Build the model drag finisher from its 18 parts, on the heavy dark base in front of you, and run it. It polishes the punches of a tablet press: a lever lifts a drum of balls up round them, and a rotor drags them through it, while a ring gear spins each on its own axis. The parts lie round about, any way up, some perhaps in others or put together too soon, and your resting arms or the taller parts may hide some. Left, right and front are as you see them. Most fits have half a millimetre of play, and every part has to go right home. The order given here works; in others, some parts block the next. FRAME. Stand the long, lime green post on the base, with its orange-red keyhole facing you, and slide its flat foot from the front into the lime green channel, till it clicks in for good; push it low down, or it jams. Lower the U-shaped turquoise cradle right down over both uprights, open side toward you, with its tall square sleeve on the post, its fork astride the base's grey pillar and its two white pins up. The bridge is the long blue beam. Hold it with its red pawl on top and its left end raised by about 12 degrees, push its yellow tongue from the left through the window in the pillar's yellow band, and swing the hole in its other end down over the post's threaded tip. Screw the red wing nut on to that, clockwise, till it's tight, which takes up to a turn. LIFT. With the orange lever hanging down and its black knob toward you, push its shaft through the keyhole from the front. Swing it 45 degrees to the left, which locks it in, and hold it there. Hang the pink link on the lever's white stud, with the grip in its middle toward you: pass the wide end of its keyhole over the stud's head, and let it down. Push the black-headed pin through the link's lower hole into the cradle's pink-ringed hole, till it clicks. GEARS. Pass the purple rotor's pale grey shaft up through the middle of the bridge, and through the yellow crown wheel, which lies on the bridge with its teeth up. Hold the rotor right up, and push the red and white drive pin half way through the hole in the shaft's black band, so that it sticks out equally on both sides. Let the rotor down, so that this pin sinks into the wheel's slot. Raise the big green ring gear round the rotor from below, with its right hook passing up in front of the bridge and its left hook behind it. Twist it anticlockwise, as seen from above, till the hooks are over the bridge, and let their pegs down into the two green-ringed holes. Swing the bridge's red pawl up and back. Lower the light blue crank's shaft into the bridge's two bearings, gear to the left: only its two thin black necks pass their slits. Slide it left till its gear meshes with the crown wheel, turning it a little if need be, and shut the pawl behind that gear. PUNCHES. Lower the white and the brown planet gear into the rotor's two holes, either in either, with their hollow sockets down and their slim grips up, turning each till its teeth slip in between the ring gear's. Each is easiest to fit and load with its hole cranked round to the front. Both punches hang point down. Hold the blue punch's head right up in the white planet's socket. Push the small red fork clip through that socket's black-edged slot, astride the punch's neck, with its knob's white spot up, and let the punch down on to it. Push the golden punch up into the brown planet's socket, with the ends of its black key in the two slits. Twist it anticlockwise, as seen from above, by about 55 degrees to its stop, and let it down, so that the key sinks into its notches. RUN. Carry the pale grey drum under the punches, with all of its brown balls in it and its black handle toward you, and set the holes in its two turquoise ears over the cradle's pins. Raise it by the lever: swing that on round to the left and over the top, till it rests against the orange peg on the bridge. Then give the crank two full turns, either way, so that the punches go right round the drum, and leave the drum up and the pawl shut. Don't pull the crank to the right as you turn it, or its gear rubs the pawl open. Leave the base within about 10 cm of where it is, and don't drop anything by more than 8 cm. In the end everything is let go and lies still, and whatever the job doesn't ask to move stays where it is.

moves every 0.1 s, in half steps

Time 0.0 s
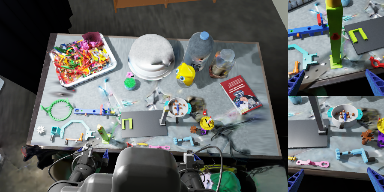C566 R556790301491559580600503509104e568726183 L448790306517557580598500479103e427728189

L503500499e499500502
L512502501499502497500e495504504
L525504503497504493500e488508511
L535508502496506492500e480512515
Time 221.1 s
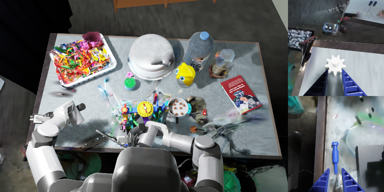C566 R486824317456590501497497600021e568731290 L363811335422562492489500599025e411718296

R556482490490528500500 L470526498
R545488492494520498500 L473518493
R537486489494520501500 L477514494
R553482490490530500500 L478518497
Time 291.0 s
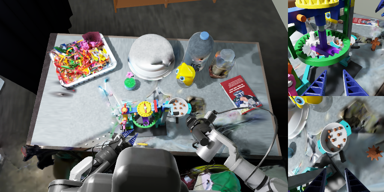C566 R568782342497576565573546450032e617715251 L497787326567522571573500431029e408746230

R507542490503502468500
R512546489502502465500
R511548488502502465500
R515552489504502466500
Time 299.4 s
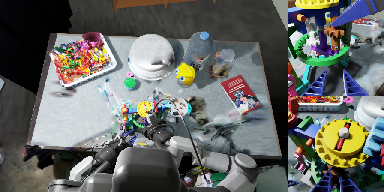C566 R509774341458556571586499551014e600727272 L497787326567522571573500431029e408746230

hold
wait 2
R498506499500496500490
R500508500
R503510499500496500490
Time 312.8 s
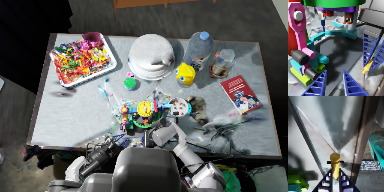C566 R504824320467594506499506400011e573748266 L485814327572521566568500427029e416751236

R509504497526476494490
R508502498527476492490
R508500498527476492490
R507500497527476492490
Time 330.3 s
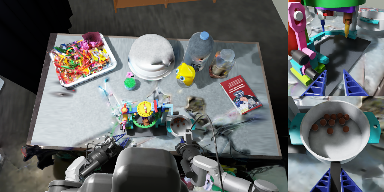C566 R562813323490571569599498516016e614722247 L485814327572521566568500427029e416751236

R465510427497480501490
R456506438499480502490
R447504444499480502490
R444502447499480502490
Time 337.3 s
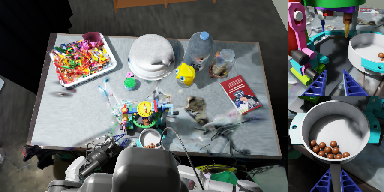C566 R525818308466572560587499550016e604735249 L485814327572521566568500427029e416751236

R470496523501512498490
R471498521501514498490
R472498522501514498490
R478500518500512500490
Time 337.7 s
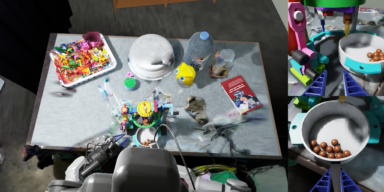C566 R519818312472572563591498542016e596741250 L485814327572521566568500427029e416751236

R486500517500510500490
R490500515500508500490
R488498514502508501490
R490498515503510499490
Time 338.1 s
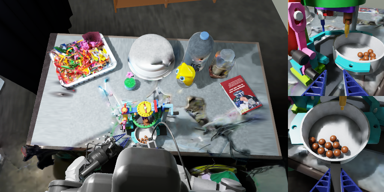C566 R516818314476572565593498536016e591744251 L485814327572521566568500427029e416751236

R490498515501510498490
R491500516498510499490
R492498519500510500490
R492498519500510500490e473514496
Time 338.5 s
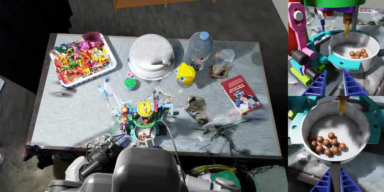C566 R514817317481572567596498529016e586747251 L485814327572521566568500427029e416751236

R493498517500510500490e473514496
R494500515500510500490
R496500517501510498490
R493498527501512498490
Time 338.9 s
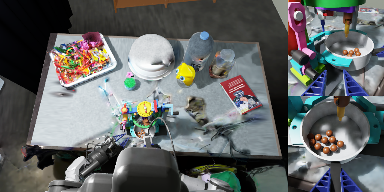C566 R512818320486572568597498522016e581750251 L485814327572521566568500427029e416751236

R491498535500514500490
R496498524500508500490
R496498519500506500490
R497500522500508500490
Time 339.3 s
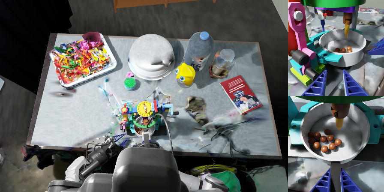C566 R511817325490572568599498516016e576751253 L485814327572521566568500427029e416751236

R495496525502508501490
R500498514
R499498512501504498490
R500500514
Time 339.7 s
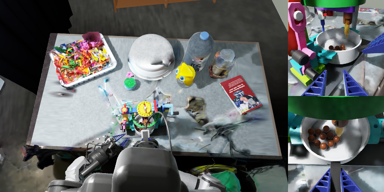C566 R510817328493572569599498513016e573752255 L485814327572521566568500427029e416751236

R497498515500504500490
R498498513
R498498513500504500490
R500498514
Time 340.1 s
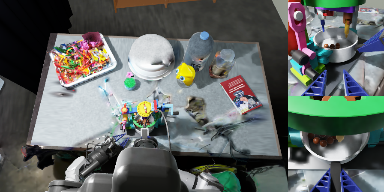C566 R509817330494572569599498510016e571752256 L485814327572521566568500427029e416751236

R500498510
R501498506
hold
hold
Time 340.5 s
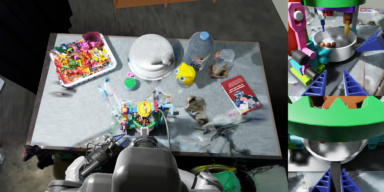C566 R509817331494572569599498510016e570752256 L485814327572521566568500427029e416751236

hold
hold
hold
hold
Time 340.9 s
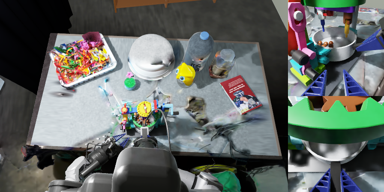C566 R509817331494572569599498510016e570752257 L485814327572521566568500427029e416751236

hold
hold
hold
hold
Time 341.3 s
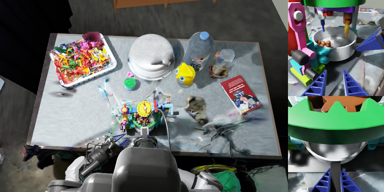C566 R509817331494572569599498510016e570752257 L485814327572521566568500427029e416751236

hold
hold
hold
hold
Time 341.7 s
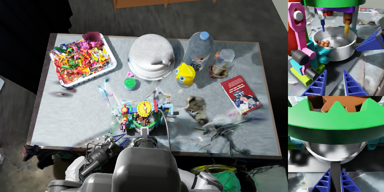C566 R509817331494572569599498510016e570752257 L485814327572521566568500427029e416751236

hold
hold
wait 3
R501502503500504500490
R501504503
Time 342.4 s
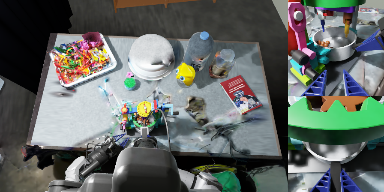C566 R509817331495572569600498509016e570752257 L485814327572521566568500427029e416751236

R501506503
R502508501
R500508500
R498510499
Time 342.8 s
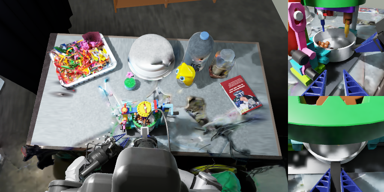C566 R510819332496572569600498508016e569752257 L485814327572521566568500427029e416751236

R499512497
R502512497
R502508497
R502506497e504496508
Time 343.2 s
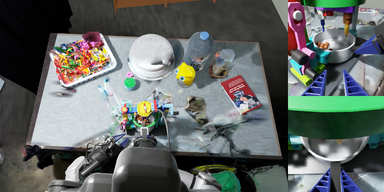C566 R509820331496572569600498508016e569752256 L485814327572521566568500427029e416751236

R502504497e504496508
hold
hold
hold
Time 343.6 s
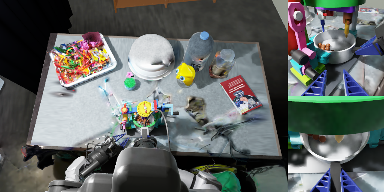C566 R510820331496572569600498508016e569752257 L485814327572521566568500427029e416751236

hold
hold
hold
hold
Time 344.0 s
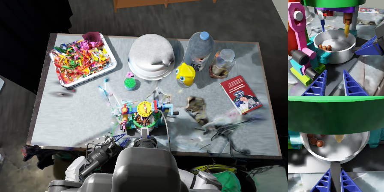C566 R510820331496572569600498508016e569752257 L485814327572521566568500427029e416751236

hold
hold
hold
hold
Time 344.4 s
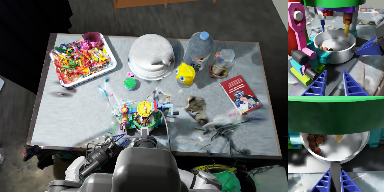C566 R510820331496572569600498508016e569752257 L485814327572521566568500427029e416751236

hold
hold
hold
hold
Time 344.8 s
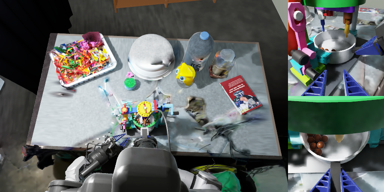C566 R510820331496572569600498508016e569752257 L485814327572521566568500427029e416751236

hold
hold
hold
hold
